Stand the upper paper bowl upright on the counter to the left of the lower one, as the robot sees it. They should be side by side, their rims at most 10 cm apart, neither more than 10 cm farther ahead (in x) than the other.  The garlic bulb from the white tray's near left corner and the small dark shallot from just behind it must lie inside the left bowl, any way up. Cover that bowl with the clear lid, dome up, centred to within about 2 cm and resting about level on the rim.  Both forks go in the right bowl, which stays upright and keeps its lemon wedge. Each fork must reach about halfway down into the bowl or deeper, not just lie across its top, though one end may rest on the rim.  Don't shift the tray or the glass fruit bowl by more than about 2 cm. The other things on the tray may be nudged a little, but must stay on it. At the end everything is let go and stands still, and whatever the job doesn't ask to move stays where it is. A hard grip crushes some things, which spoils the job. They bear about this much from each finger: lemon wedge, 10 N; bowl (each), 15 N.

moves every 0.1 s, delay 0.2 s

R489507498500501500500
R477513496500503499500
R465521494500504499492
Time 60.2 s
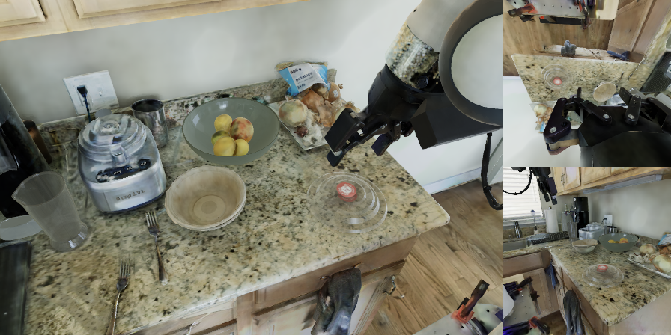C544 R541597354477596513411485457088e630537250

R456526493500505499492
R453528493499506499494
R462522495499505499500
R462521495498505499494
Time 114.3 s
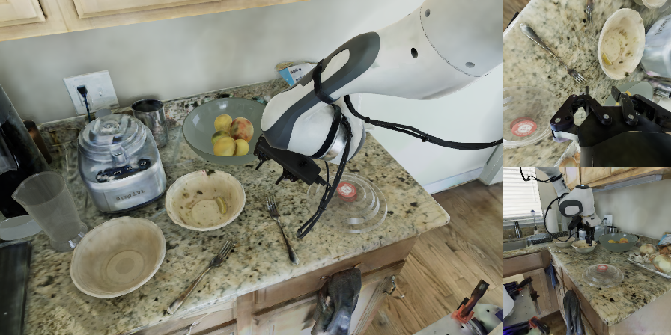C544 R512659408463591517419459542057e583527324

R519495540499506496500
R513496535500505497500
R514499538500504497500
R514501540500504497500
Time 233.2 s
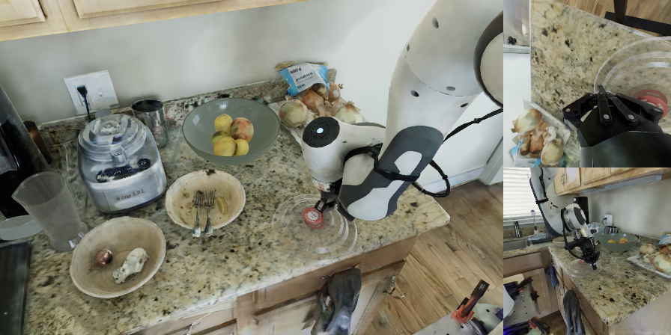C544 R557682400529592527433540437000e575530324

R470498471500504499500
R475498475500504499500
R472498472500504499500
R469499470500504499500
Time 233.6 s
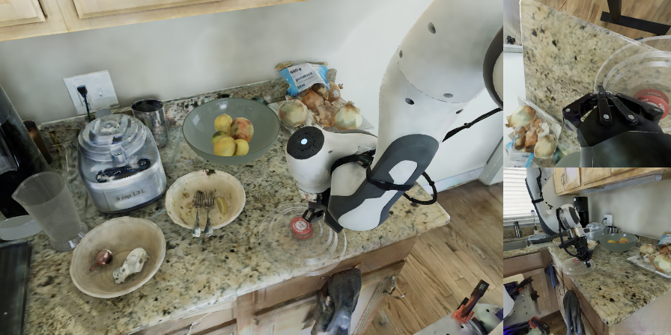C544 R549682393529592528433540437000e573530321

R474499473500505499500
R474499473500505498500
R476499476500505498500
R477499479500504498500
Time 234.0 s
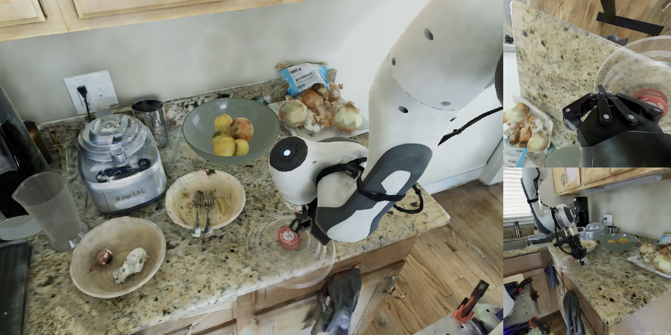C544 R541682386528592528433540437000e572529319

R479499483501504499500
R482499486501504499500
R485499488501505498500
R487499489500505498500
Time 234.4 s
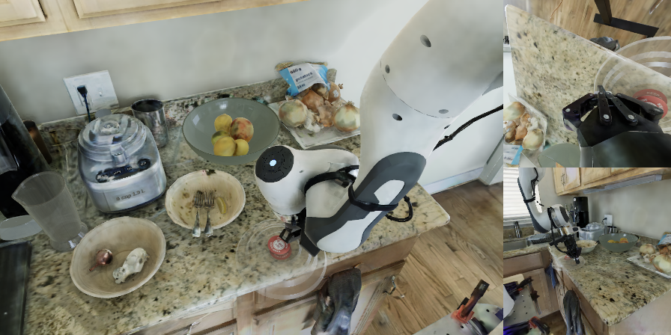C544 R535682380528592528433540437000e571529317

R487499490500505498500
R488500491500504499500
R488500491501504499500
R489500491501504498500
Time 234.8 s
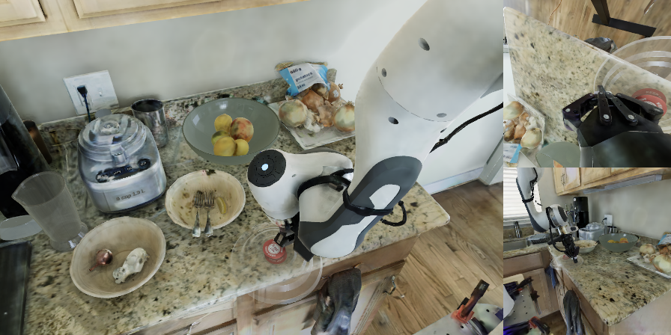C544 R532681377529592527433540437000e570529316

R490500492501504498500
R492500494500504498500
R494501495500505498500
R496501496500505498500
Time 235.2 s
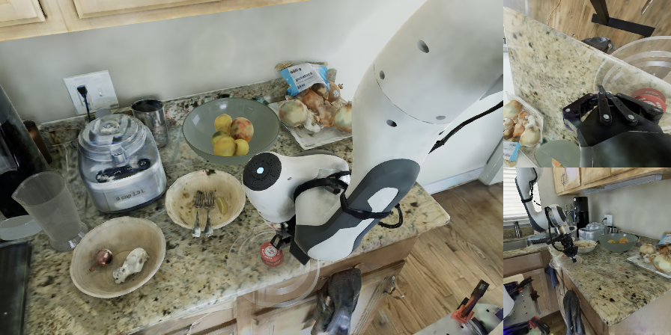C544 R530681375528592528433540437000e570529315

R496501497500504498500
R496501497500504498500
R496502497501503499500
R497502498
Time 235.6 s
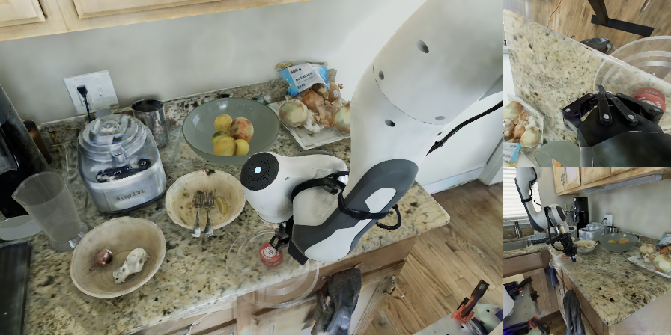C544 R530681375529592527432540438000e570529315

R499503500
R500503501
R501503502
R500502501
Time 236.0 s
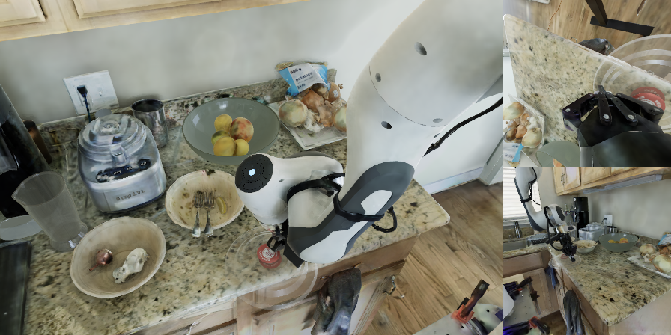C544 R529681374530591527431541440000e569529314

R500500501
hold
hold
hold
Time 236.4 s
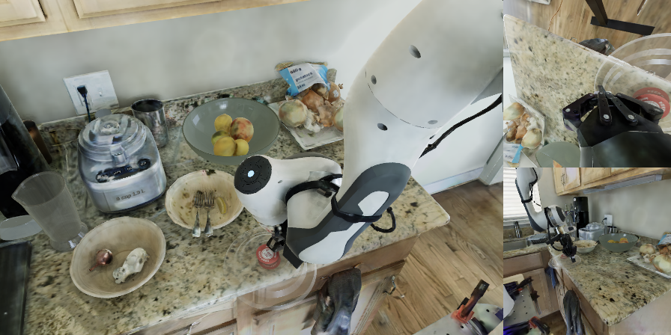C544 R529681374531591527431541440000e569530314

hold
R497485498
R494471495
R488457487
R482447478500498499500
R477455468504496495514
R475466462507493492509
R476480463509493491506
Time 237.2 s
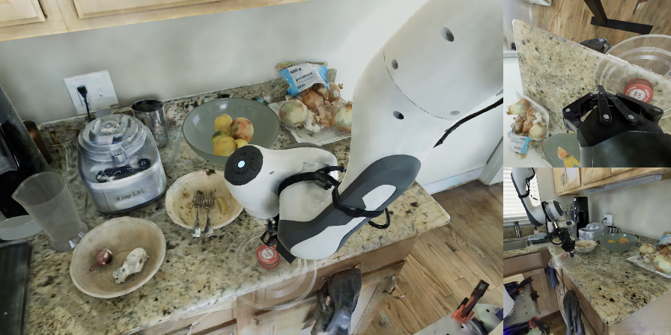C544 R525672372532590529431543441002e573527311

R476490465511493490506
R475495468512493490508
R473498470513493489505
R471500470514493489508
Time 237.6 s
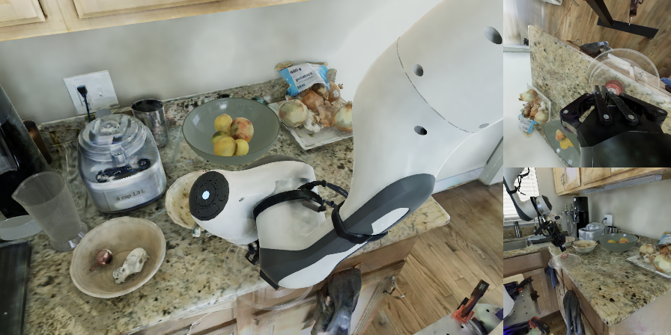C544 R517665359536585537439552441015e574525306

R469501470514493488508
R467502470514493488506
R466503470514493488508
R465504470515492488508
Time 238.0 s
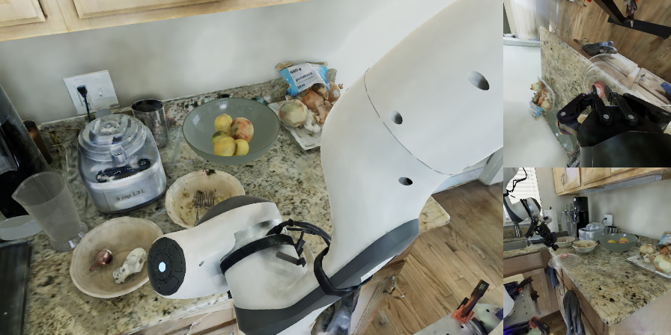C544 R510664347542576550448565444026e566529301

R466505472514492489508
R469515475516492488500
R472523480517492487500
R479522489514493489500
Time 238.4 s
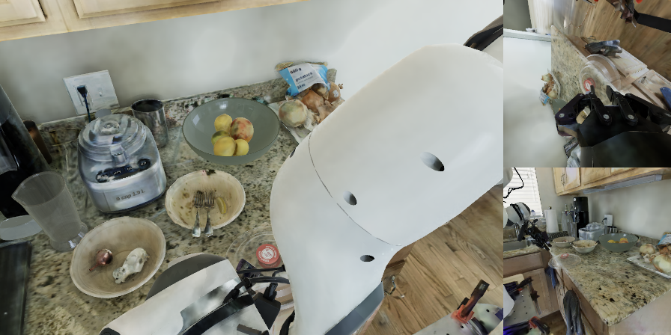C544 R502664335545564562460577450034e556535295

R484527495512494490500
R488527501511495491500
R490524503510495492500
R491522503509495494500
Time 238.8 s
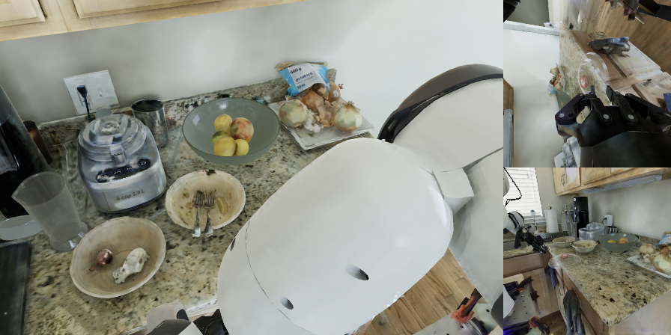C544 R498671329547551572471586458034e545545289

R492516503507496495500
R494512504506497496500
R495509505505497497500
R495507507505497498500
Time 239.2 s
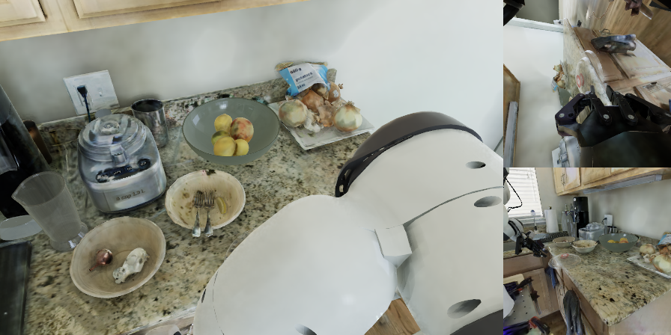C544 R497678329547543577478590463034e538553286

R496507507505497498500
R497508507505497497500
R498508507505497497500
R497506506504497498500
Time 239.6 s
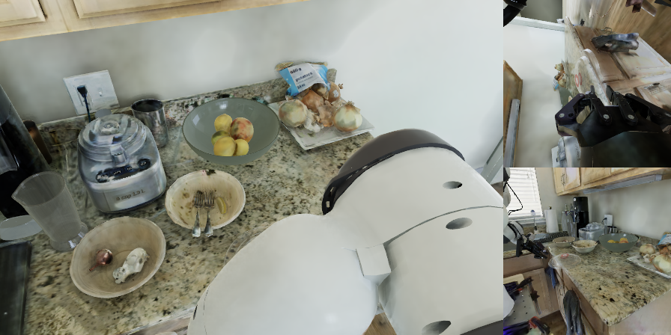C544 R497680329547540579480592466034e536557285

R497503506503497499500
R496500505503498499500
R496498505502498499500
R496498505502498499500
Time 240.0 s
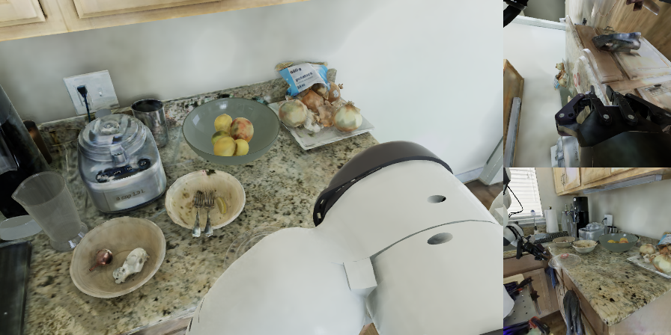C544 R497683330547538580482593467034e535559285

R497499505502498499500
R498499504
R498500503
hold
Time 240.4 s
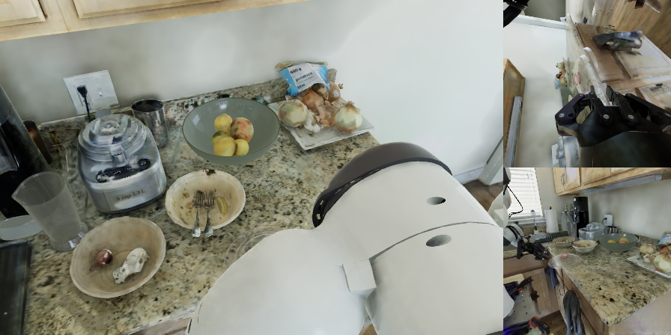C544 R496682330546537581482593468034e534560285

hold
hold
hold
hold
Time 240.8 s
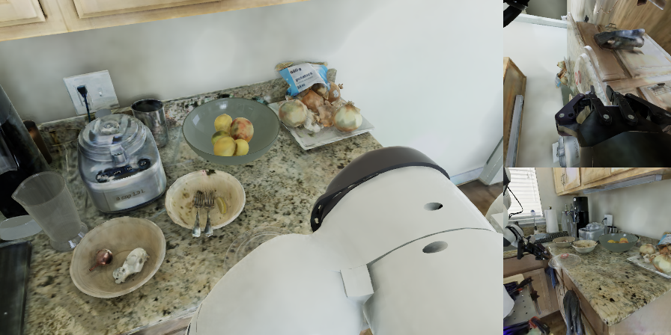C544 R496682331546536581483593469034e534561284

R503502505
R506503508
R507505511
R508506511
R508506508
R508507507
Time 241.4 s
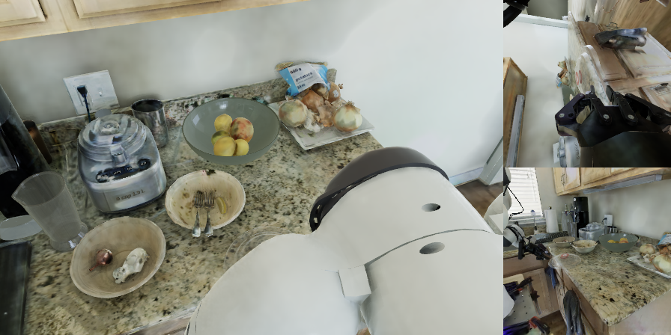C544 R496682333546534582483594470034e534561284

R508507507
R508508508497499501500
R508509509497500502500
R507509507497500502500
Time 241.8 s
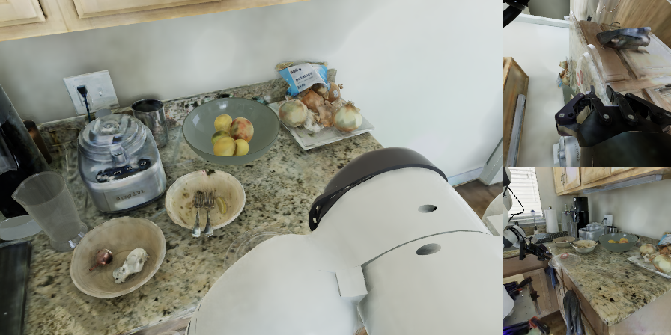C544 R498682335546533582484595471034e534561285

R505508504497500502500
R504508502497500502500
R504507501497500502500
R504507501497500502500
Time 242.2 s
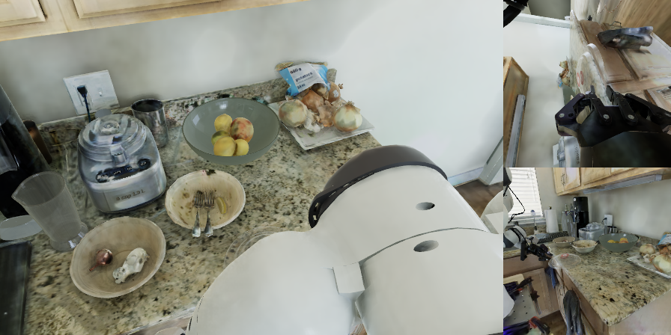C544 R498683337547532582485595472034e533561285

R503507501497500503500
R503506501497500502500
R503503500
R502500499499500502466
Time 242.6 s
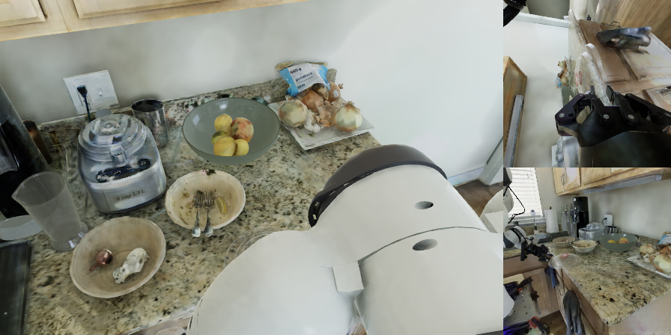C544 R499684337546534582484594470034e533561285

R501498498499500502466
R501497497500500501470
R500497498500500500479
R500498499500500500488
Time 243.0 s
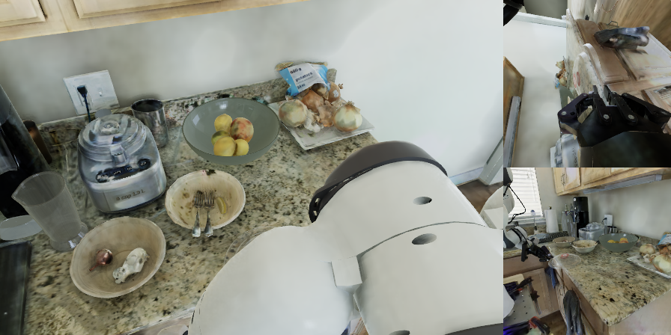C544 R499685337546535582483594469017e534561286

R501499500500500500490
R501499500500500500490
R501500500500500500490
hold
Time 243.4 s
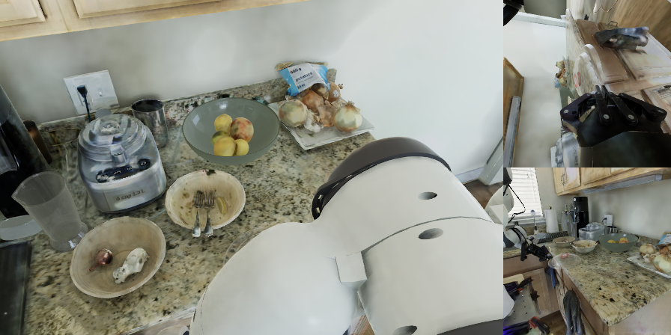C544 R499685337545536581483593469010e534560286

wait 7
R500491499501500499491
R501482498502500499491
R503467497503500498491
R505454496504500497491
R505442496504500497491
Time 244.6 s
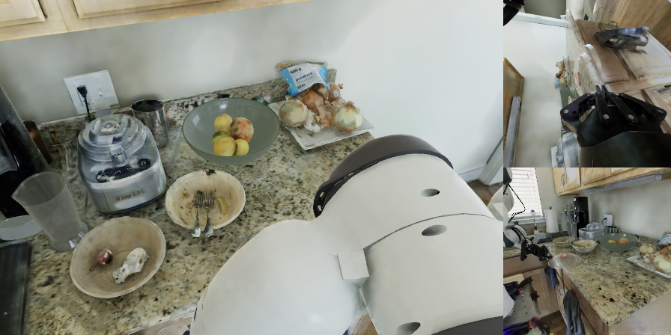C544 R499683337545536582482593469010e535559287

R504435496503499496491
R504439497502499496491
R504446497501499496491
R505463498500499496491
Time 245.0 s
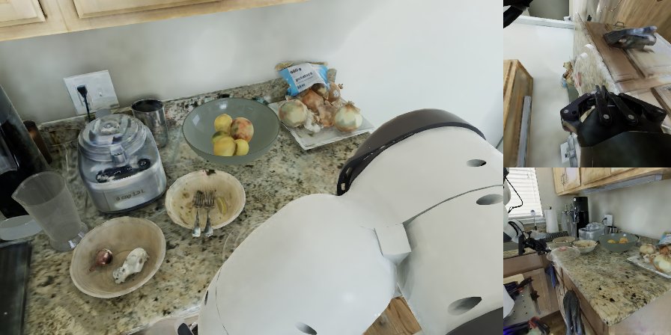C544 R499670336546533582482594472010e539552287

R505478498500499496491
R505489498500499496491
R504494498501499495491
R503495498501499496491
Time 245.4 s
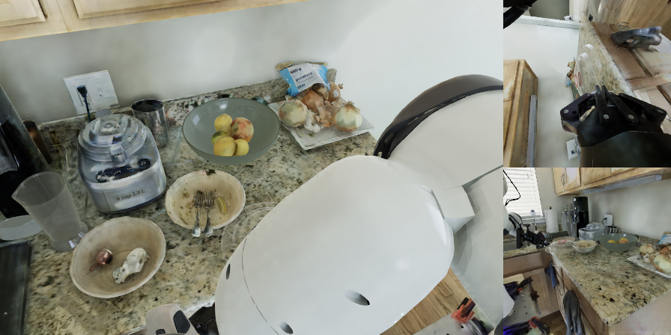C544 R500660336546533583481594472010e545545287

R501495498501500496491
R500495499501500497491
R499496500
R498498500
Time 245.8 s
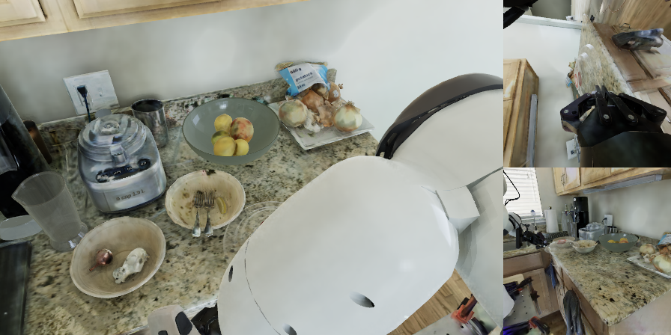C544 R501659336546532583483595473010e545545287

R498499501
R498500501
hold
hold
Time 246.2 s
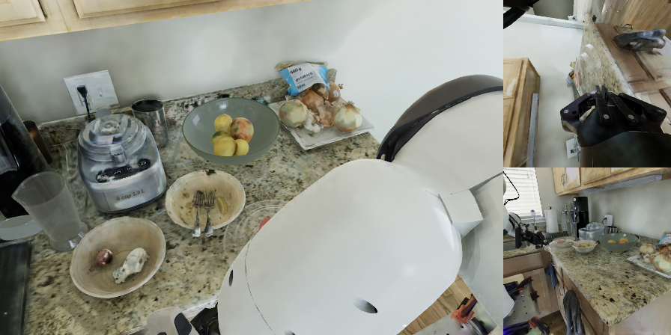C544 R501658335546531583485595473010e545545286

R500502499
R500502499
R501502499
R501502499
R501502499
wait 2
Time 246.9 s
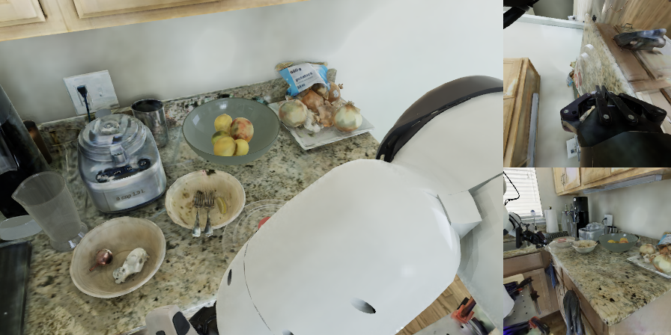C544 R500658336546531583485595473010e545545286

hold
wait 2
R486496500
R471492500
R471493500
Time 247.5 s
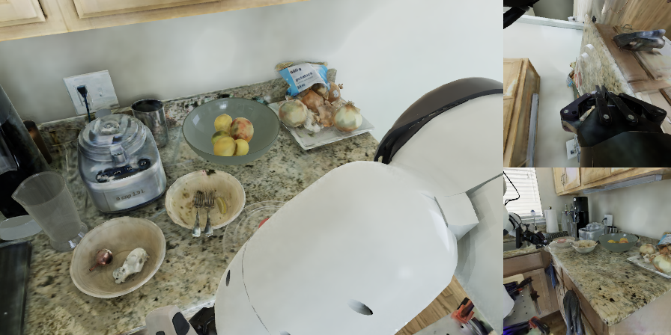C544 R500658336547531583485595473010e545546286

R463495501499492499491
R459498502499484499491
R452499503500476499491
R446502503500472500491
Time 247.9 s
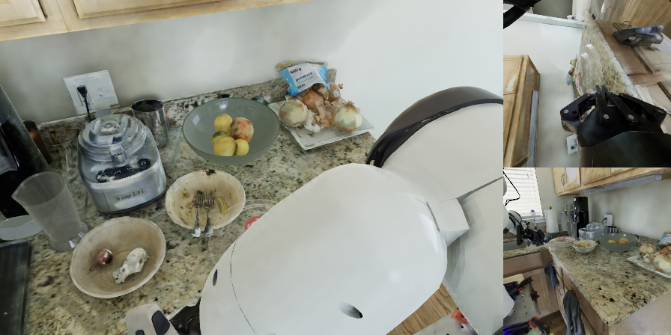C544 R492656335545531584485595472010e543547286

R460503502499478500491
R461504502498478500491
R458505503498476500491
R467504503498480500491
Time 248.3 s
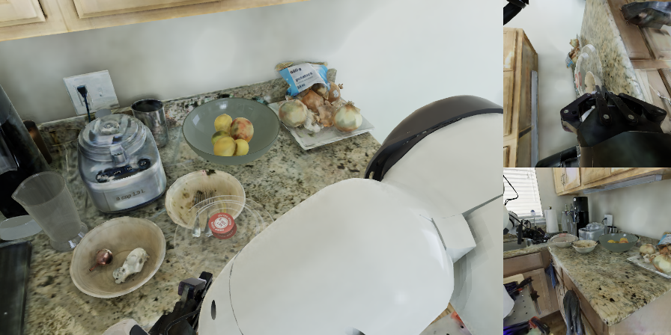C544 R479655335526530592492595471010e543548284

R465504502498478500491
R461503501498476500491
R469503501498480500491
R467502501497478499491
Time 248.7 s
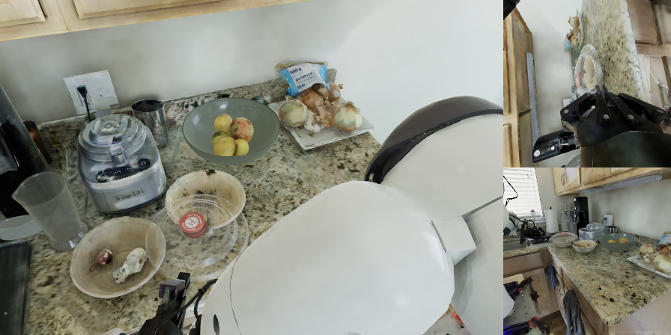C544 R467655335509530595497595470010e543548284

R463501501497476499491
R471501501497480499491
R469500501497478499491
R465500500496476499491
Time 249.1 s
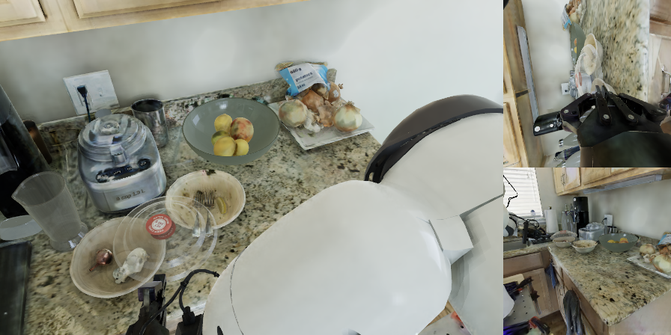C544 R456656334490530595503595470010e543548284

R473501500496480499491
R475504500496479499491
R474507499496477498491
R481507498496481499491
